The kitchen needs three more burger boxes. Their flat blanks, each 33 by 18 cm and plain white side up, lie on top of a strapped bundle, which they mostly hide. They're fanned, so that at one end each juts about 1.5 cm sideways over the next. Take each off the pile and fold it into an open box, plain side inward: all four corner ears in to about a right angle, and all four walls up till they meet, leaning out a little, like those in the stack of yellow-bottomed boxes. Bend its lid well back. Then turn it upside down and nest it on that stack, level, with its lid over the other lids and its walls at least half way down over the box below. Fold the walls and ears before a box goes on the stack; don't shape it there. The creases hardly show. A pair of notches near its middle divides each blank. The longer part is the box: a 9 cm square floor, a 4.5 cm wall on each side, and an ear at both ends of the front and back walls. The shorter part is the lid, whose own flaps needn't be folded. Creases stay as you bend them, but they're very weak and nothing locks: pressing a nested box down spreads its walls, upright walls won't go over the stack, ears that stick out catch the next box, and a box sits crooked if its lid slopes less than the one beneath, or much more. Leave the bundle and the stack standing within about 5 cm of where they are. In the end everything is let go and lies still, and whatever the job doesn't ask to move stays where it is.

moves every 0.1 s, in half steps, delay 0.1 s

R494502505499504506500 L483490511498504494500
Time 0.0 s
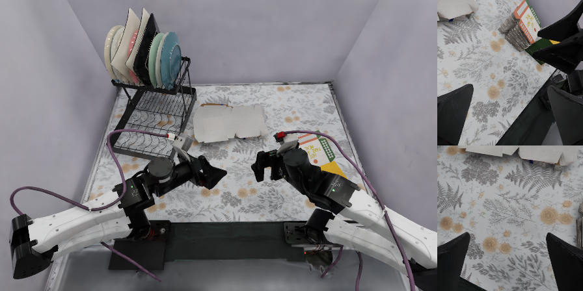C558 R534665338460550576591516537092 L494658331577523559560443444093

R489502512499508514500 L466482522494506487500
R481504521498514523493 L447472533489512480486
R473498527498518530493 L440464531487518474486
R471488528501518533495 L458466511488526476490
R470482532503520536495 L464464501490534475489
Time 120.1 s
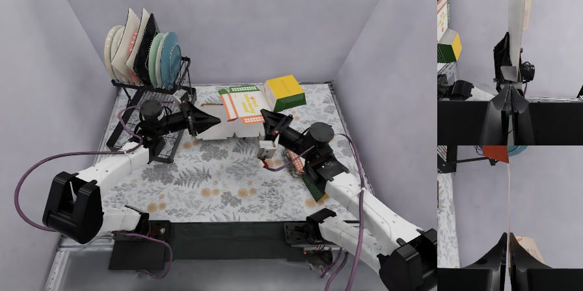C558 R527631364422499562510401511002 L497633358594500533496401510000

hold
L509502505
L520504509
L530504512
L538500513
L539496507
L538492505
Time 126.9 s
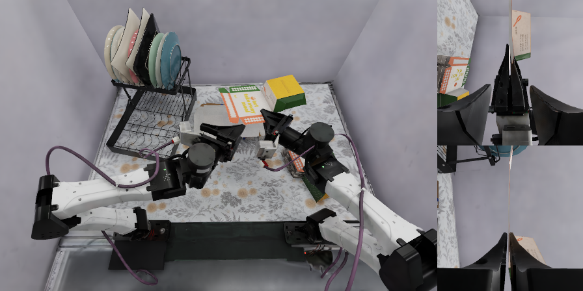C558 R527631364422499562510401511002 L511627344543515589511401511048

L498502504
hold
hold
hold
hold
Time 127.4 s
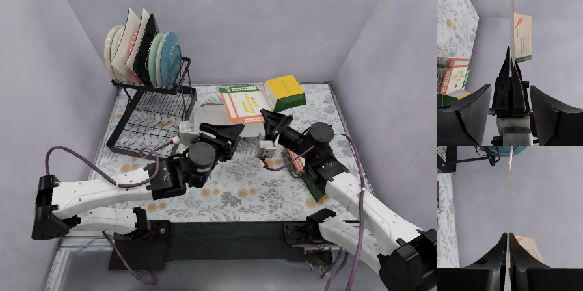C558 R527631364422499562510401511002 L510628345542515590511401512048

hold
L504500505
L506500511
L511500520
L516498526500500500500
L521496529
L525494531
L526496533502506499500
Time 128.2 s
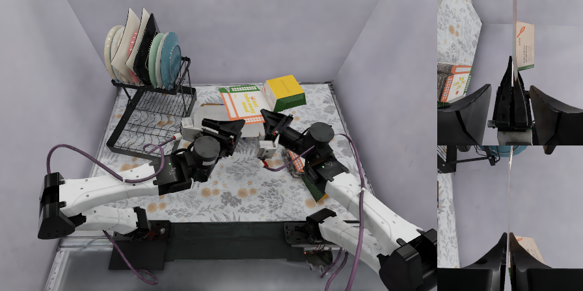C558 R527631364422499562510401511002 L511629350538517591513402513048

L528494534503508497500
L529492533503508497494
L530492530505508496494
L526488520505508496495
L524488517506508495490
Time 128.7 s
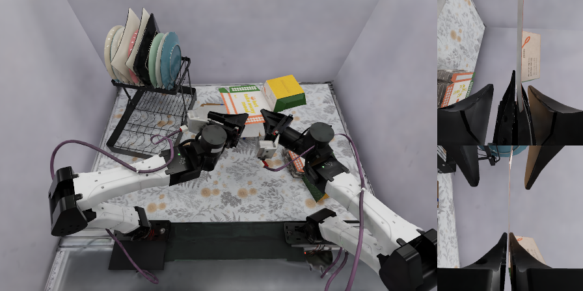C558 R527631364422499562510401511002 L515632358538519591514402515043

L520486515506508495494
L520484515505506493493
L519484513505506493500
L517484512506506495494
L517484512506506495495
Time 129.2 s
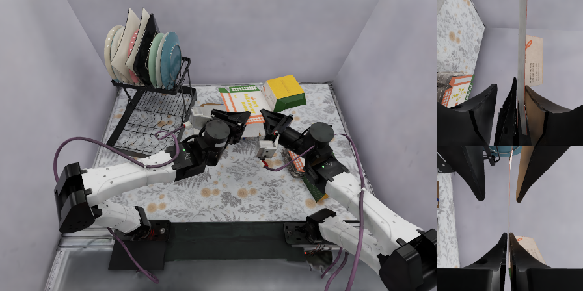C558 R527631364422499562510401511002 L517633362538519590514402515033

L516484510506506495500
L515482506506506495500
L511482501506506495500
L509482498506506495500
L509480498506506495500
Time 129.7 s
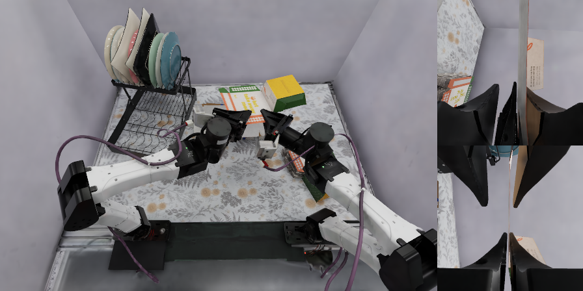C558 R527631364422499562510401511002 L518633364538519590514402515029

L509482498505506496500
L509484498505506496500
L507484497505504496500
L506488498
L503492497
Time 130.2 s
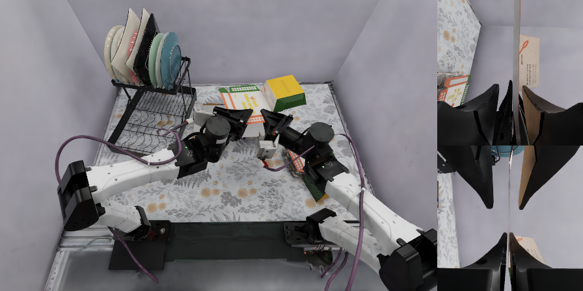C558 R527631364422499562510401511002 L519632364540517590513402513029

hold
hold
hold
hold
L500502500500500500494
L500502500500500500494
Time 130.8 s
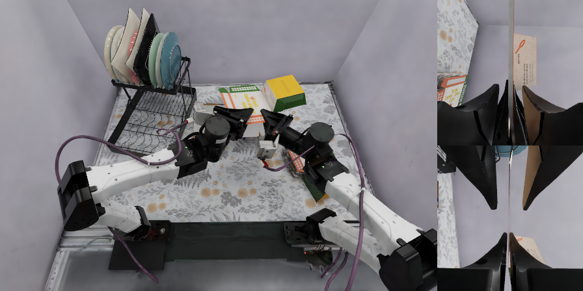C558 R527631364422499562510401511002 L519631364541516590512401512028

L500502500500500500489
L500502500500500500489
L500504500500500500490
L500504500498500501495
hold
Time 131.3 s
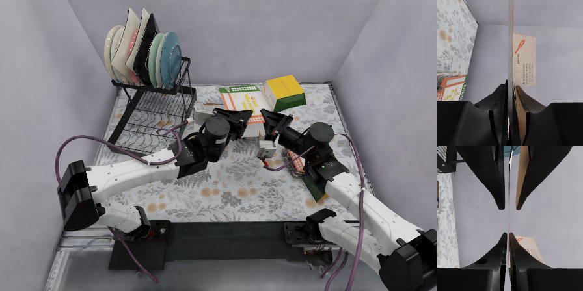C558 R527631364422499562510401511002 L519631364541516590512401512012

L499504498
L499504498
L500504500
L500504500498500501495
L500504500498500501495
L499504498498500501495
hold
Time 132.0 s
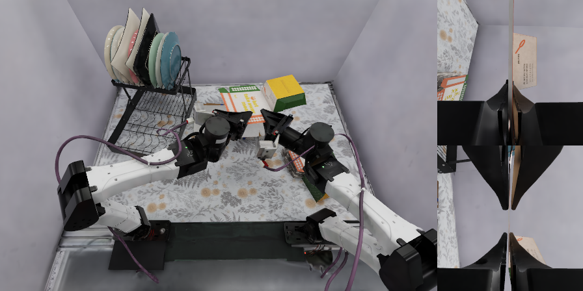C558 R527631364422499562510401511002 L519631364541516590512401512003

hold
hold
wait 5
R500500500500500500525
R500500500500500500525
R500500500500500500520
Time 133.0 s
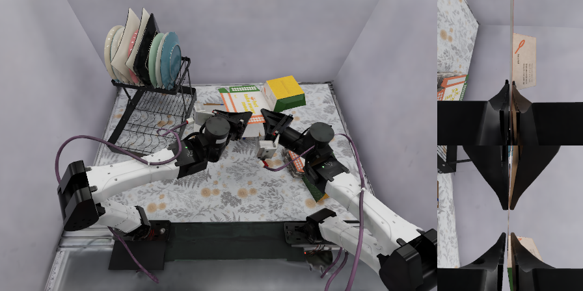C558 R527631364422499562510401511015 L519631363541517590512402513002

L500496500
L501492502
L501492502
L501492502
R509500495500500500505 L503492500
R515502490500500500505 L503492500
R526502479500500500514 L503492500
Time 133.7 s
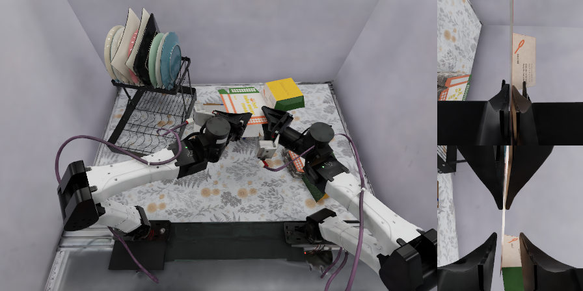C558 R528631364422499562510401511028 L519632363541518590514402513002

R537506470499500498511 L501492502
R545510461496498498511 L501492502
R547514457496498498500 L501494502
R546514455492498499500 L500496500
R543512455489498499500 L500498500
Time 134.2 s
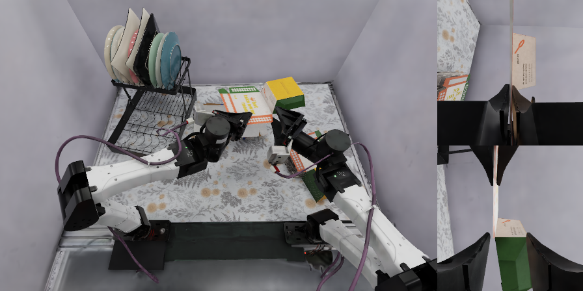C558 R537628358424495565511401506043 L519631363541517590513402513002

R537486463483504501500
R530466470478508505500
R516462479479508506500
R516438487479514509500 L508506501500506500500
R519436492478520510500 L517510502500512500500
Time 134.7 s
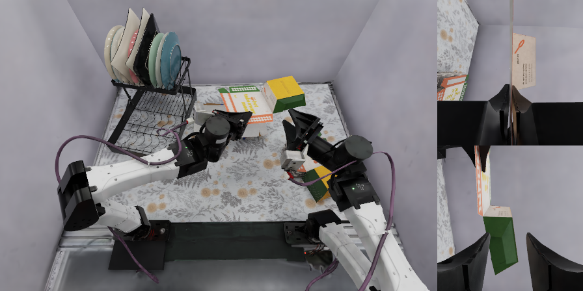C558 R543621351426496567513401508043 L519631363541516590512402513002

R523426497478526510500 L522514505500516500500
R535426505477532513500 L536528509501526502500
R548442518471540515500 L550538514503534503500
R569470534467546516500 L564546512503544503500
R579488544467548519500 L574552509503552503500
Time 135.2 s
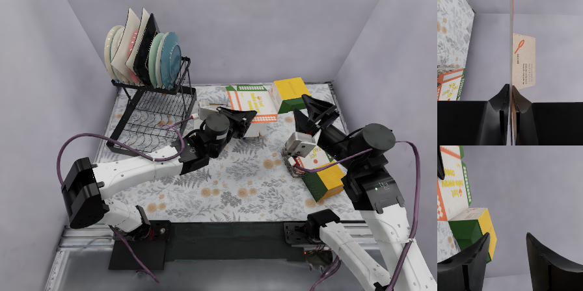C558 R547605351437497577521403513043 L524632365551515585512401510002

R589502549468550521500 L579548505503558500500
R596502551469552522500 L582538503504560499500
R593494548472550523496 L582524500506562495500
R592488544475548523500 L583516497508562494500
R591486542478548523495 L581516491508564494500
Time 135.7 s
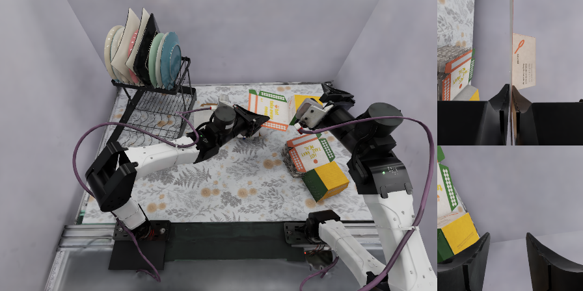C558 R562605361461508592536409523041 L538644369573518565517402508002

R591488539478548523500 L578522488508562494500
R587488538479546522500 L575528481508562494500
R587486538479546522500 L572534475506562495500
R578488530482542519500 L570536469506562495500
R567490523485536517500 L568538466506562495500
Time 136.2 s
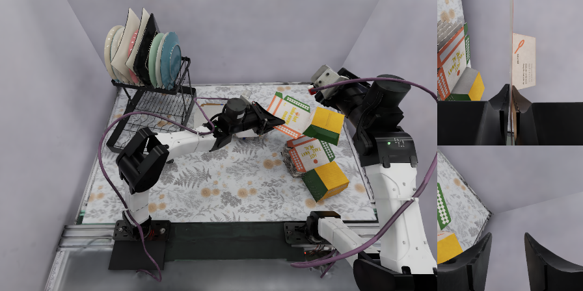C558 R577606371486520597551418524038 L553651369592516537516401501002

R543488506490532552500 L565540463506562495500
R526484497492532586500 L562542462505560496500
R514484491496534622500 L559546462506560498500
R504484492497534633500 L554546462504556499500
R494488492498526615500 L539542463501546502500
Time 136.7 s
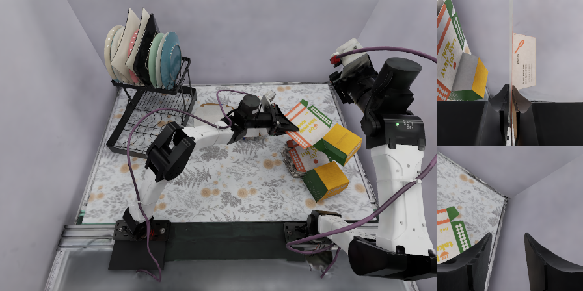C558 R586606374498525597582444516038 L567658365599511505511401492002

R485488494499518604500 L529544463497540505500
R482486497502514591500 L522542467496534508500
R486484496503512583500 L523538468496530508500
R487480497504512572500 L522540470496528508500
R487480497503506554500 L514540473493522508500
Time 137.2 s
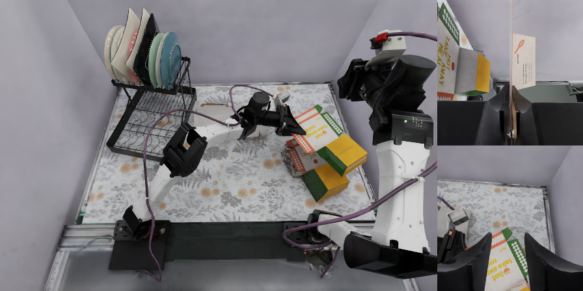C558 R586607373498526597600497502038 L573661363599509486507401487002

R489480499503502536500 L511540476492520509500
R492480499504500520500 L508538478492518509500
R493478498504500512500 L511534481495516509500
R493478498505498506500 L512534480495516509500
R495478497504498505500 L511534478493516511500
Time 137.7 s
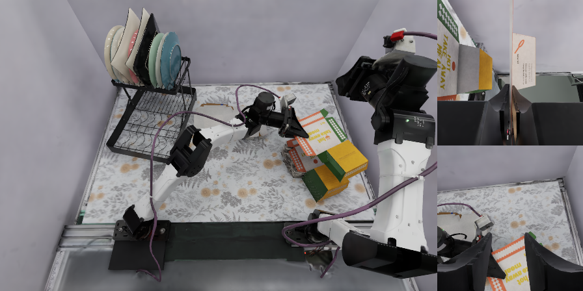C558 R585608373497526597599516499038 L576664361597509478506401486002

R496480498 L506532479492514509500
R499486498 L502532483492510509500
L497530484492508509500
R502504499 L499526486492506509500
R502506499 L498524488492504509500
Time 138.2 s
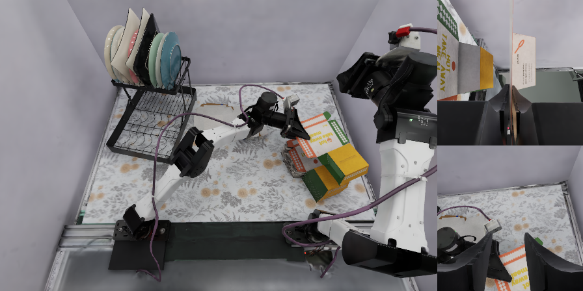C558 R584604373495524597598517500038 L577665360596509474505401485002

R500504500 L498524488492504509500
L500522490493504508500
L501520492495504507500
L501514494
L500504497
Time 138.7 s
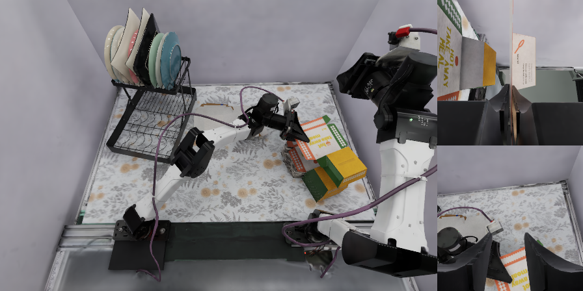C558 R584605373495524597598518500038 L577668359595512471509401489002

L498494501
L498488501
L500488503
L500488503
L500488503
L498492501
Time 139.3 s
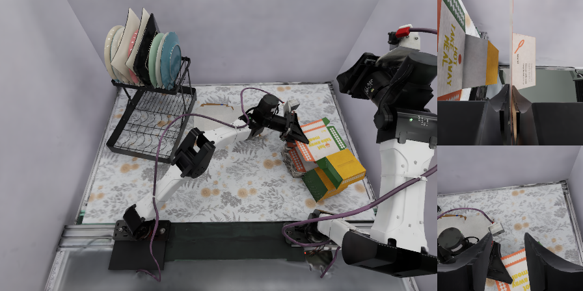C558 R584605373495524597598518500038 L577669358595513471510401489002

L498494501
L498496501
L498496501
L498504501504500499500
L497514503507500502500
L497520503508500504500
L496526501508500507500
L496528501506500508500
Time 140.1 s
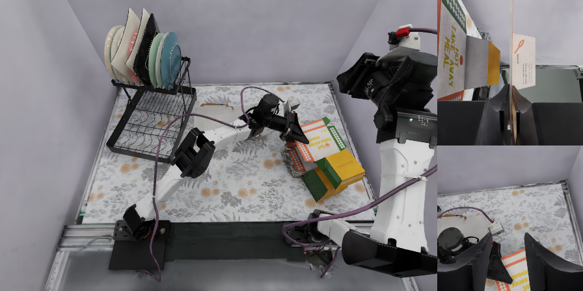C558 R584605373495524597598518500038 L577670358595513471509401486002

L497528503505500506500
L497528503502500506500
L497530503502500506500
L498528501
L498526501
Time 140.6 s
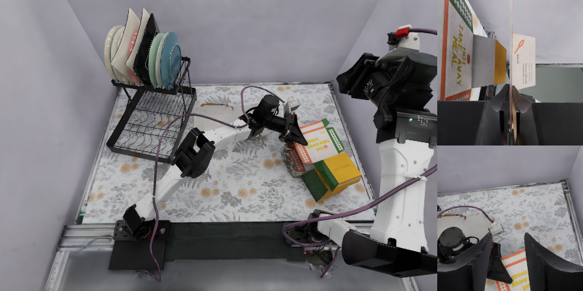C558 R584605373495525597598518500038 L577672358594516470510402481002

L500524500497498505500
L500522503497498505500
L501522502497498505500
L500522503497498505500
L501520502
L500518503
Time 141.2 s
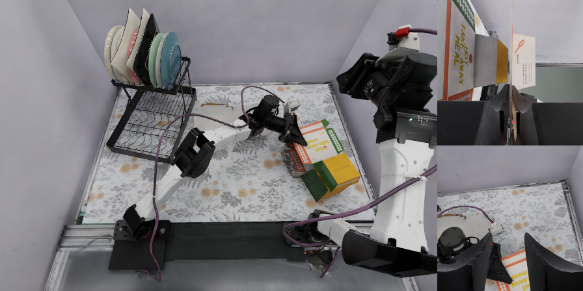C558 R584605373495525597598518500038 L576673358594516470511402481002

L500516503
L501510502
hold
hold
hold
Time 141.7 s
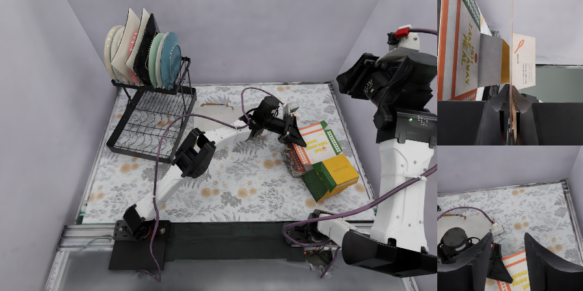C558 R584605373495525597598518500038 L577675358594518471513402482002

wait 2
L498504501
L497508503
L497514503
L497520503
L497528503
L497530503
L498524504
L500518503
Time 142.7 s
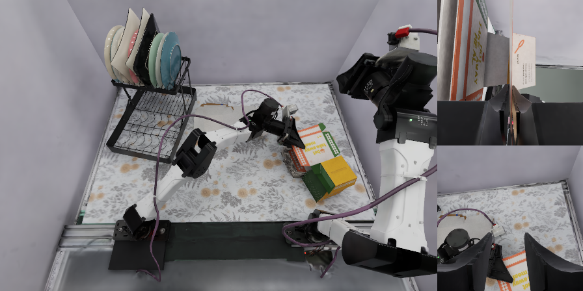C558 R584605373495525597598518500038 L576679358594519470515402484002

L500514503
L500510503
L500512503
L500514503
L500510503
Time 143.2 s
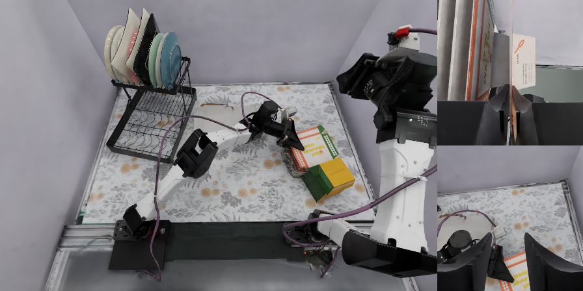C558 R584605373495525597598518500038 L576682358594519470515402483002

L500508503
hold
hold
hold
hold
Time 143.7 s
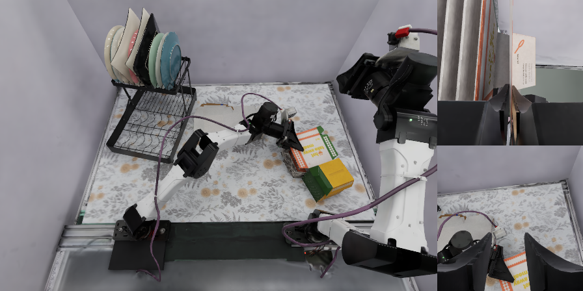C558 R584605373495525597598518500038 L577683358594519470515402483002

hold
hold
hold
hold
hold
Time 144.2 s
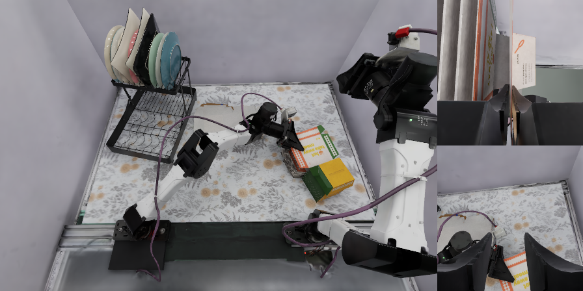C558 R584605373495524597598518500038 L577683359594518471513402482002

hold
L497500500498502501508
L497500500498502501508
L497500500498502501507
hold
hold
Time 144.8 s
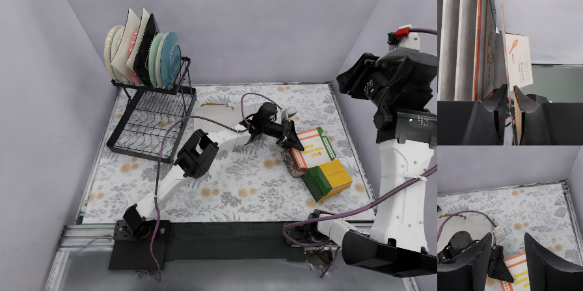C558 R584605373495524597598518500038 L577683359594517470512402482008

hold
L494500502
L488500504
L481498508
L473498509
L466496509
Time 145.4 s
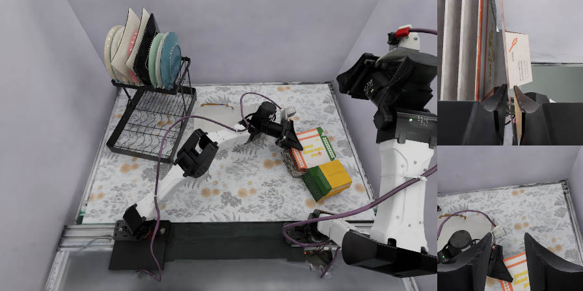C558 R584605373495524597598518500038 L575683359594517469511402482008

L459496513
L451492516498496504506
L447488517498496504506
L441484519500496503507
L438482519
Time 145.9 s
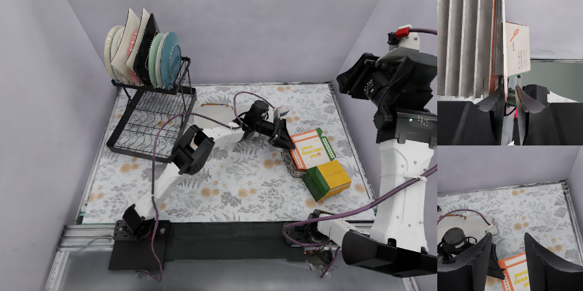C558 R584605373495524597598518500038 L568684361593517469513402483013

L440474518
L449464516
L458444508506500495500
L470426498508504491500
L478418492510504490500
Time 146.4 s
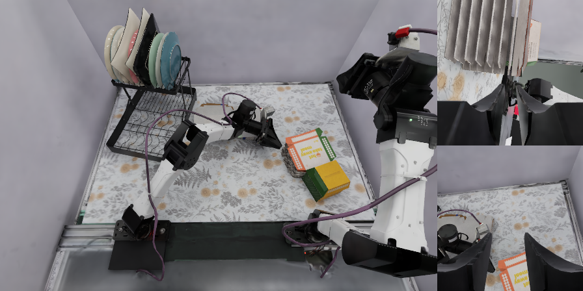C558 R584605373495524597598518500038 L557689366593521471518402487015

L481422492508504491500
L481434492507504492500
L481438495505504493500
L479442496506502495500
L481442495506502495500
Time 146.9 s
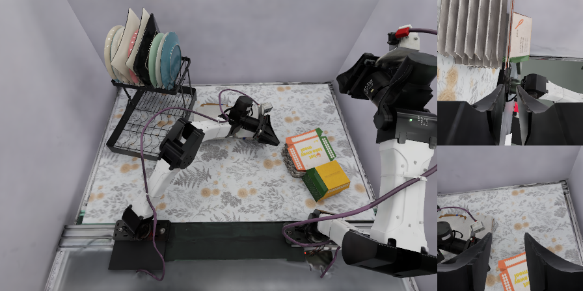C558 R584605373495524597598518500038 L554685367594519471515402485015

L485440491506502495500
L491440489505502493500
L496444488505504493500
L496448488505502493500
L497448490505502493500
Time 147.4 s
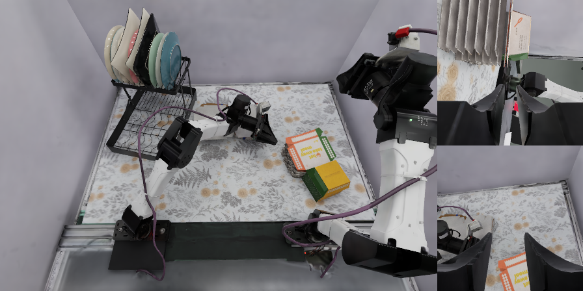C558 R584605373495524597598518500038 L552683368594519471516402485015

L497450490506502495500
L499450493506502495500
L501460494506502495500
L502480496
hold
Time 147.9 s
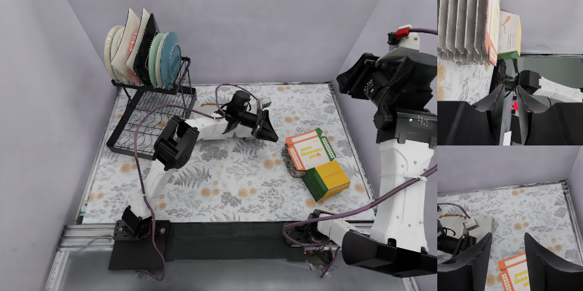C558 R584605373495524597598518500038 L552676367594517471513402482015

L502514499
L502514499
L502514499
L503512500
L501512502
